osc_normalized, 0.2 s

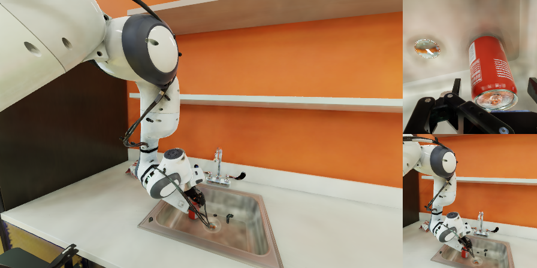R 579 -153 -31, 45 -10 -89, 26 97 2, 86. Camera 18 -328 420, 95 26 -16, 27 -96 5

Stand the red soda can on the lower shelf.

[0.005, -0.002, -0.009, -0.004, 0.000, 0.001, -0.95]
